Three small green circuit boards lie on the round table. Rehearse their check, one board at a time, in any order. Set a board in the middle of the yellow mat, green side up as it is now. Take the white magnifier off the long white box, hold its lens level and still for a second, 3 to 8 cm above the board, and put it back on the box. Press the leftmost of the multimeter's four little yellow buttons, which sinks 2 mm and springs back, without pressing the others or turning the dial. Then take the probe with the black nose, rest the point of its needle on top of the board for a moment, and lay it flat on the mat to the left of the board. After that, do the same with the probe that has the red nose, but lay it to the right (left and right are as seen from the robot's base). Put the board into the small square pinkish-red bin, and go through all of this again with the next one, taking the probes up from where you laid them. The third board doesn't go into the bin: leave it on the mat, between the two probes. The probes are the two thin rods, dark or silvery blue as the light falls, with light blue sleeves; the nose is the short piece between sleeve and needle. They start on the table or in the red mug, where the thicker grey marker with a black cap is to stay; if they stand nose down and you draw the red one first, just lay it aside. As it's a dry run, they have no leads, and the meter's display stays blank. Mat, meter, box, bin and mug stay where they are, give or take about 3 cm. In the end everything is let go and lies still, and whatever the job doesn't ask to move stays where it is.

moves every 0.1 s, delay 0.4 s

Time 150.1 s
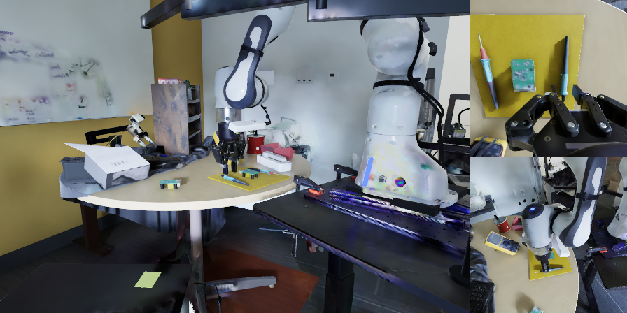C513 R492567499502600500427501432037e554413463

R529493525486498493500
R527498525486498493500
R526501526486498493500
R516502517489498495500
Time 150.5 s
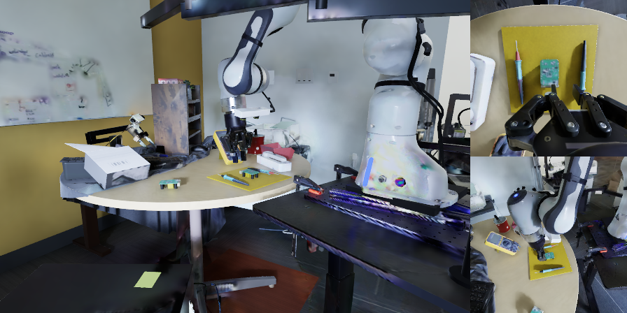C513 R502561508511599492426503433037e559411465

R513505515489498496500
R511506512489498496500
R512505512490498496500
R508503510491499498500
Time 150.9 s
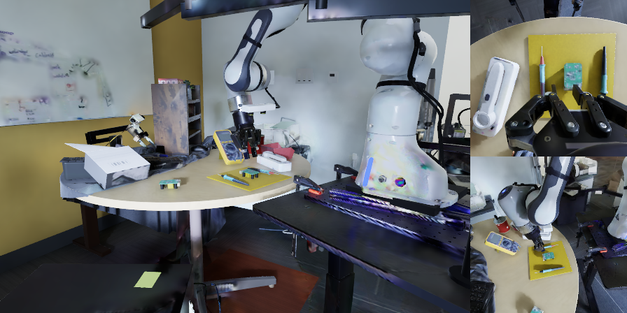C513 R512560517520597483426504433037e561412470

R506505506492498499500
R504506502493498499500
R503507499494498500500
R502506498494498500500
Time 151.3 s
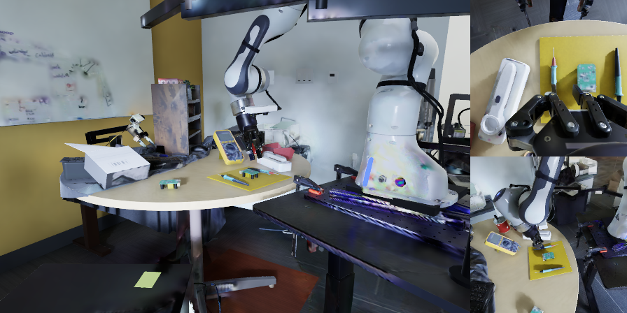C513 R517562521524594478426504433037e560416474

R502505498494498500500
R502505498494498500500
R502504499494498500500
R502503499495498500500
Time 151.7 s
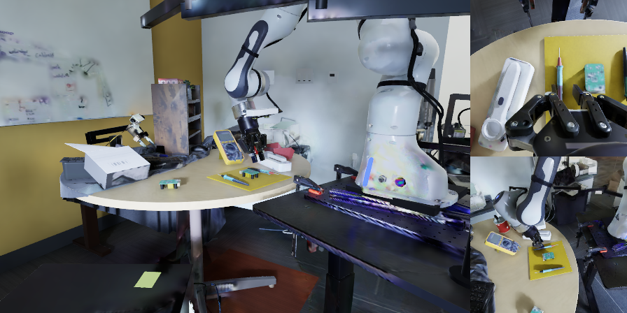C513 R519565523527593475426503433037e559418477

R501500499495498501500
R500497499495498501500
R499496499496498501500
R498495499496498501500
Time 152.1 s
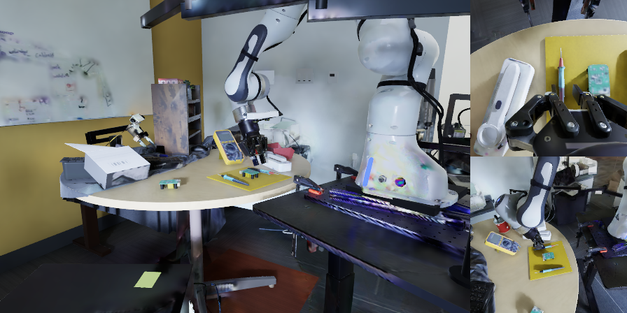C513 R520568523528592473426503433037e558420479

R498495498496498501500
R498496498496499501500
R498497498497499501500
R497499497
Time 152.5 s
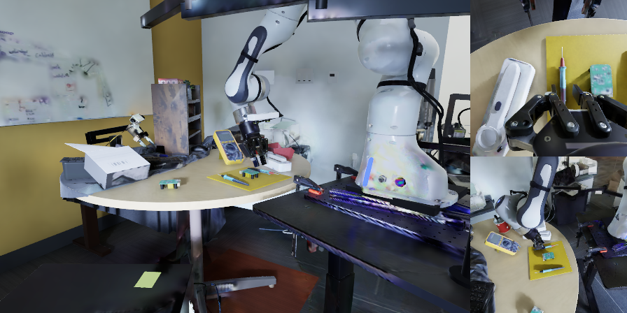C513 R521569523528592473426503433037e557421479

R497500497
R497501497
R498501498
hold
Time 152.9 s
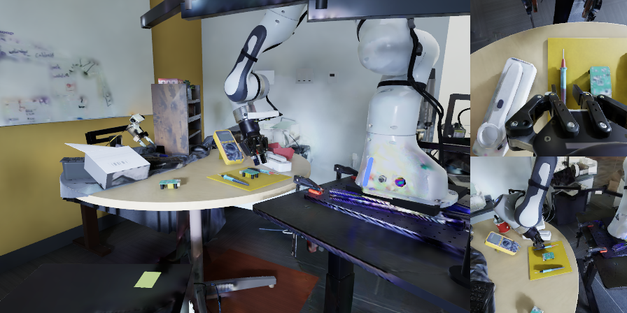C513 R521567523529591471427501431037e558421480

hold
hold
hold
R506507495
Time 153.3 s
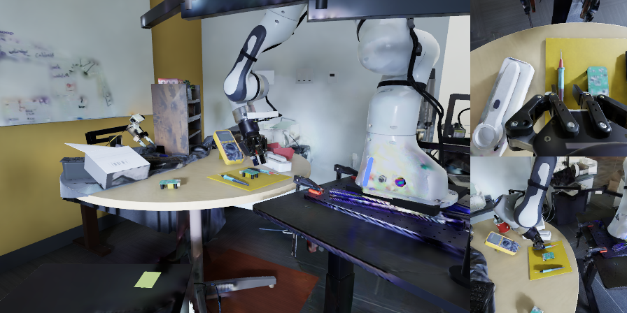C513 R520568523528591470427500431037e558421480

R510513490
R512517488
R511518489
R508515492
R506511495
R504506498
R503503500
